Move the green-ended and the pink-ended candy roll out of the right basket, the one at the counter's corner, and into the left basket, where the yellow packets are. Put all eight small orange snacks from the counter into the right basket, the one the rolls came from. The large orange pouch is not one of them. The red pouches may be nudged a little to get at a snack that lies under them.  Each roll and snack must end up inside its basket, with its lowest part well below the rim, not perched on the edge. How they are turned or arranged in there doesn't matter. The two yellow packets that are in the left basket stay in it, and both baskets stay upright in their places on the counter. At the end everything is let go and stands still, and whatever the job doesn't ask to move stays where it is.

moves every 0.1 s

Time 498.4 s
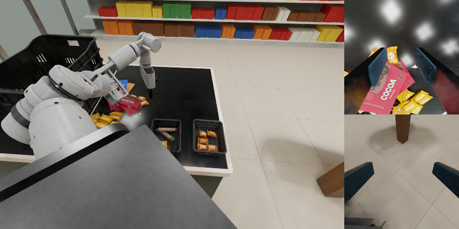C546 R664695237556568546564500423094e566640154 L464656445499600499537500407044e426591392 E552546

L479507520
L490513509
L497508504
L499502501
hold
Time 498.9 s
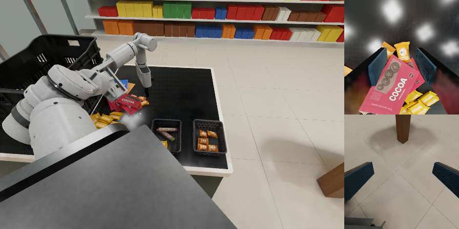C546 R664695237556568546564500423094e566640154 L459658450500600499539499408044e425589393 E552546

hold
hold
L500510498500515499512
L501521496500530499512
L500527496500530500507
L500530497500528500500
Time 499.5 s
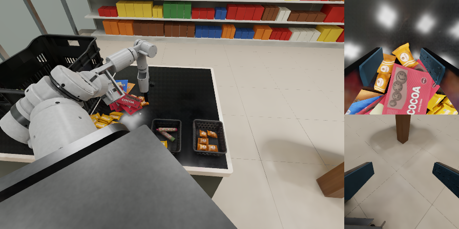C546 R664695237556568546564500423094e566640154 L460666449501600500504500400057e424591392 E552546

L500528498500515500500
L499524499
L499515499
L498508499
L497504498
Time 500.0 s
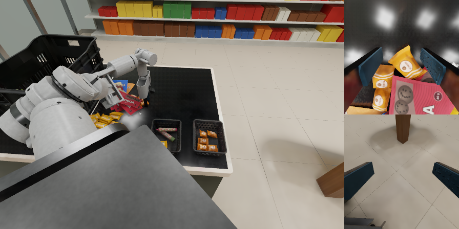C546 R664695237556568546564500423094e566640154 L459676448501600500491500400058e424594391 E552546

L495501497
L496500495500499500500
L498500494500498500500
L503501494500491500495
L508501494500484500495
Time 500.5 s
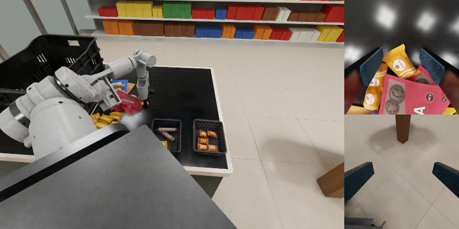C546 R664695237556568546564500423094e566640154 L459676446501600500502500400056e421596389 E552546

L508501495500484500492
L506501497500486500494
L499500499500492500495
L493500500
L495500500
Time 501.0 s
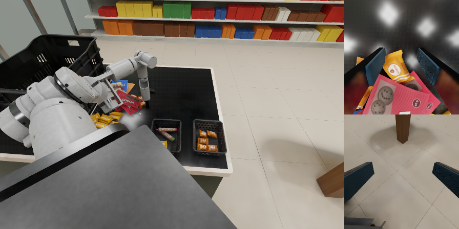C546 R664695237556568546564500423094e566640154 L460676445501600500518500402048e422598388 E552546

hold
hold
hold
L499500501500508501509
L498498502500517501509
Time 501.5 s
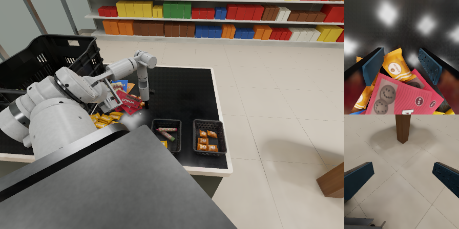C546 R664695237556568546564500423094e566640154 L459676445500600500509500400055e421597388 E552546

L493498502500517501509
L489498503500515500505
L490499501500508500500
L492500499
L495500496
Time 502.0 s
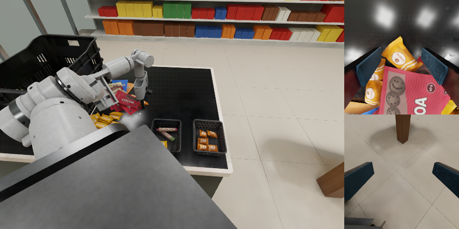C546 R664695237556568546564500423094e566640154 L455675445500600500491500400061e418596389 E552546

L497501492
L503502492500492500495
L508502493500484500495
L511502495500483500491
L511503497500483500492
